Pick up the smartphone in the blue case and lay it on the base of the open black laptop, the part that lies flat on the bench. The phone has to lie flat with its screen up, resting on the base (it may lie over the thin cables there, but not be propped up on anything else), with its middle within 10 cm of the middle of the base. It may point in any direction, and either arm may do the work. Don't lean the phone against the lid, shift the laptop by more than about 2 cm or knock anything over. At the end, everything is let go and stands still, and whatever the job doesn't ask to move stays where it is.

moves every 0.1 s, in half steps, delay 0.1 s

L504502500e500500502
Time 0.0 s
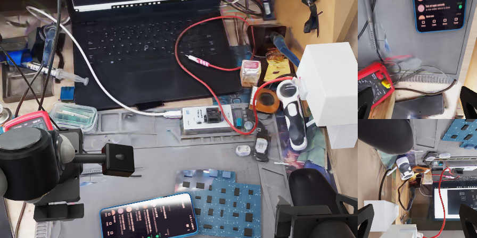C560 R550671316495561579400498495089e609577257 L456674319498600502511502401089e408586260

L514506499498502496500e503502508
L528510498497502494500e507504517
L538516499495500492500e510506527
L554518499495502490500e515508537
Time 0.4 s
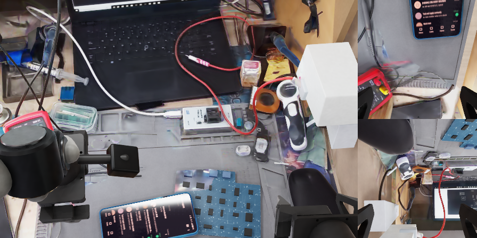C560 R550671316495561579400498495089e609577257 L461676318502600499511499401089e409587264

L562520497495502490500e520508544
L569520494493502489500e528506551
L571520492491504491500e533502557
L571520490490504495500e541498562
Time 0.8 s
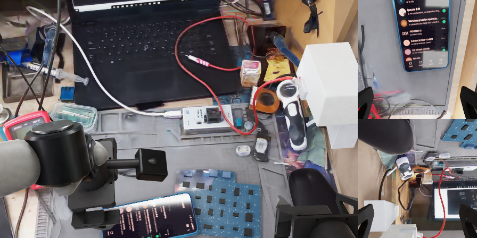C560 R550671316495561579400498495089e609577257 L472680316509599494511493401089e413588271

L569520488490504497500e549494564
L565518486492502501500e557488563
L555516489493502507500e563484562
L547514488495502512500e569480560
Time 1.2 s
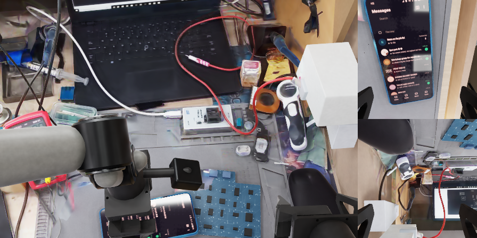C560 R550671316495561579400498495089e609577257 L485684312509598486511485402089e423587283

L537514491497502514500e576474555
L525512494498502518500e578470547
L516508503502500522500e581470541
L509504507506500523500e583470535
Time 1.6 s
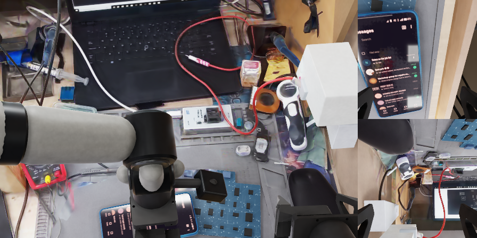C560 R550671316495561579400498495089e609577257 L490687309498598482514482403089e437582293

L501502510508500525500e582468527
L496498518510500525500e578470521
L496494524512500523500e573474514
L492492523512498521500e566476508
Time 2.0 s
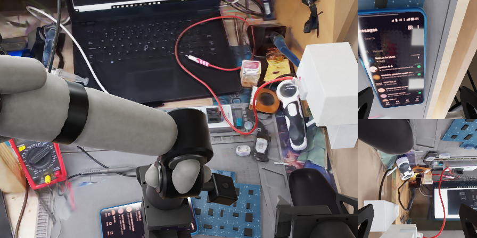C560 R550671316495561579400498495089e609577257 L490688311482597486518489402089e452577298

L490492521510498519500e558480505
L492492521511500517500e548484502
L494494518509500513500e536490501
L495496512505500508500e522494500
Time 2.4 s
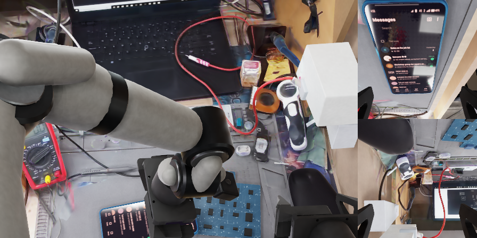C560 R550671316495561579400498495089e609577257 L489686314470595492520498402089e463574300

L495498508e508496499
L495498508
L495500506
L495500506
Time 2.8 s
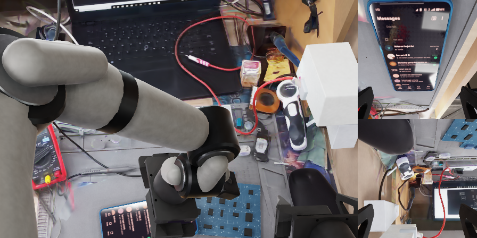C560 R550671316495561579400498495089e609577257 L489686314468595492520499402089e465573300

L496500504
L496500504
L498500504
hold
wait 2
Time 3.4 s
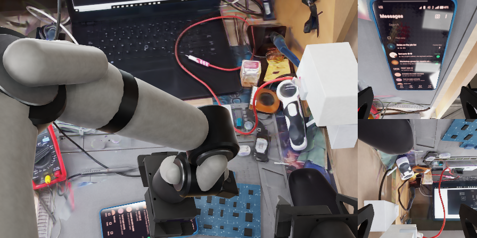C560 R550671316495561579400498495089e609577257 L488686315468594493520499402089e465574300

L504516500499500506500
L506528503499500514500
L510532497495500514500
L513528491495500510500
L509522493495500508500
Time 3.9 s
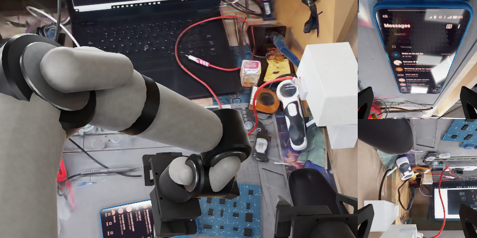C560 R550671316495561579400498495089e609577257 L489690317460591493521501402089e471579302

L505518492495500506500
L505516494
L503516494498500504500
L501510494
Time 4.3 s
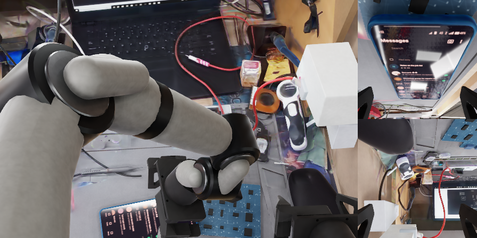C560 R550671316495561579400498495089e609577257 L489693317457590492520501402089e473582303

L505510492
L502512496
L500512496
L500508496
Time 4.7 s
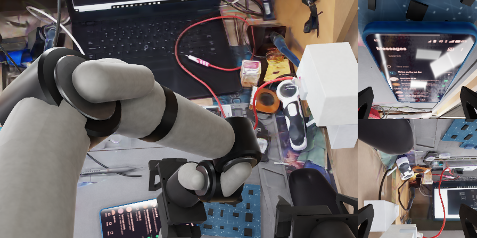C560 R550671316495561579400498495089e609577257 L490695316456589491521500402089e474584303

L502504496
L502502498
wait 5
L500506498
L500512498
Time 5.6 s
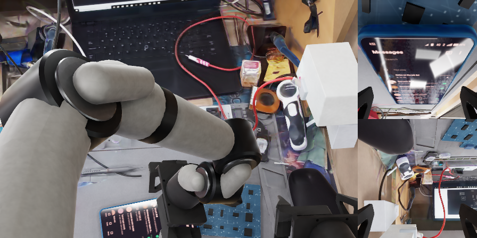C560 R550671316495561579400498495089e609577257 L490695316456589491521500402089e474585303

L500514498
L500510500
L500510502
L500510502
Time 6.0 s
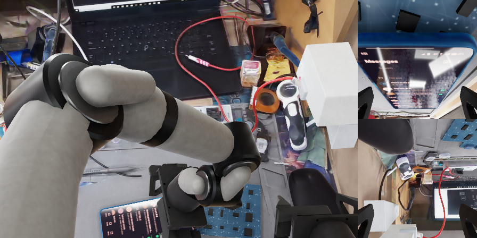C560 R550671316495561579400498495089e609577257 L490698315456589490521499402089e475587304

L498508502
L498506502
L498506504
L500504504502500502460
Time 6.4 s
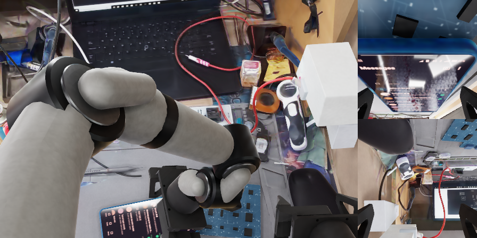C560 R550671316495561579400498495089e609577257 L490699315456589490521499402089e475588304

L499502506502500502460
L502500502500500500460
L500500502500500500460
L500500502500500500460
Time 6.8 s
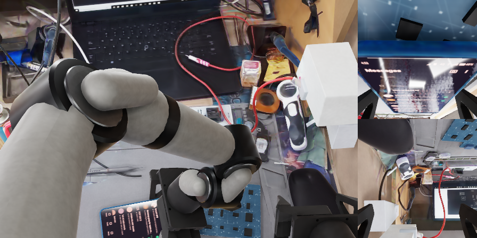C560 R550671316495561579400498495089e609577257 L490699315455589490521500402079e475588304

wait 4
L500486502
L500472504
L501450510500504500490
L506434519
L508438549502514500490
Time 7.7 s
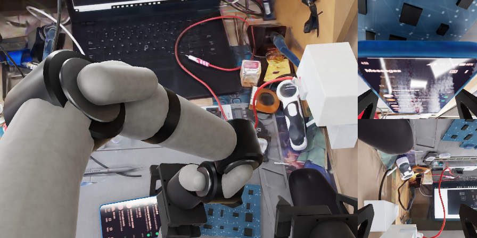C560 R550671316495561579400498495089e609577257 L490694316455589490520499402079e475584303

L508452575502524500490
L502470591502536500490
L504484595502544500490
L490490595502550504490
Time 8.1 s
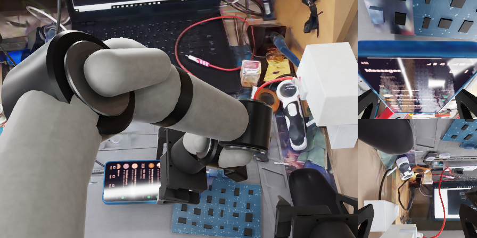C560 R550671316495561579400498495089e609577257 L491686331455589500500499400079e478575301

L490490595502552502490
L488490597502554502490e488492497
L486492597502556502490e474500502
L480496595500554502490
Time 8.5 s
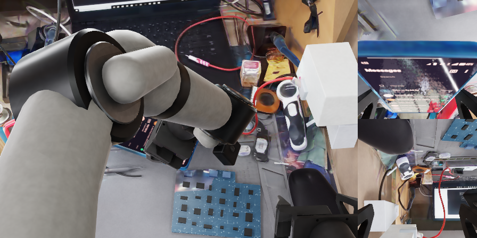C560 R550671316495561579400498495089e609577257 L490685354459588521456501410079e480573299

L474500592500552502490
L480502593502552502490
L484502593502550500490e461530513
L484506593502546498490e458542516
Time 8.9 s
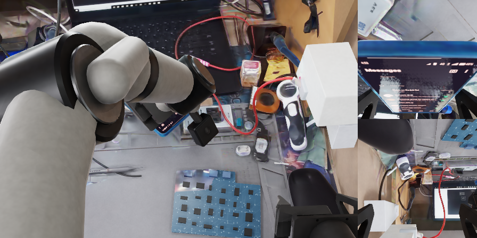C560 R550671316495561579400498495089e609577257 L487685370466588534428500431079e476576300

L478510592500540498490
L476518586500532498490
L483524583502528498490
L499540558500516498490
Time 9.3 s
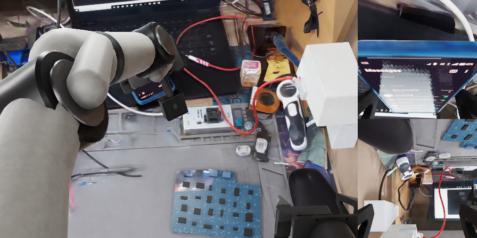C560 R550671316495561579400498495089e609577257 L480687392477587544411499455079e473589303

L509550537498504496490e525584508
L517550514e522564504
L506542503
L500524500
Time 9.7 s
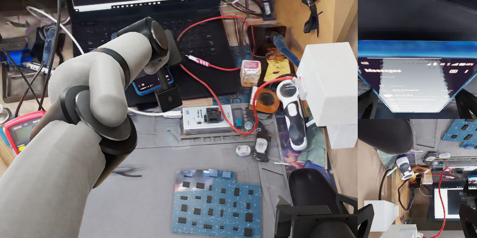C560 R550671316495561579400498495089e609577257 L481695397479588544410500457079e477601305

L504510504
L510506501
L510502501
L510502499
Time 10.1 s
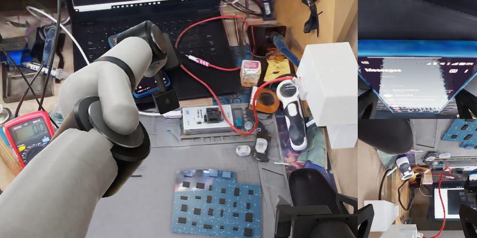C560 R550671316495561579400498495089e609577257 L480697398478587544410499456079e479605304

L510500501
L510500501
L510500501
L506498501
hold
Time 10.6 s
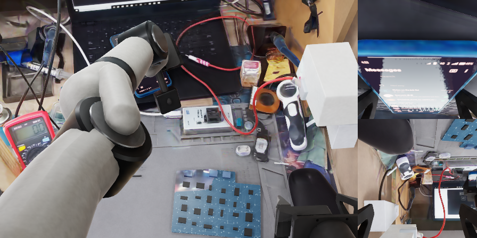C560 R550671316495561579400498495089e609577257 L481697398479587544410500457079e480605304

hold
hold
L502502498500500500514
L502502498500500500513
L502502498500502500512
